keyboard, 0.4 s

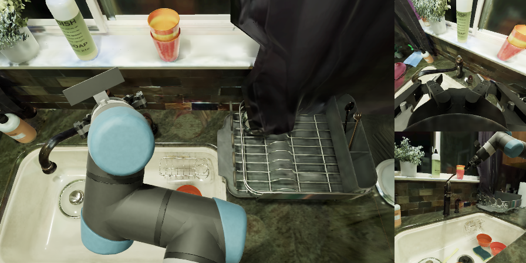R -195 475 296, -37 71 60, 85 -1 53, 85. Camera 823, 0 89 45, 100 1 0

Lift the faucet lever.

esc
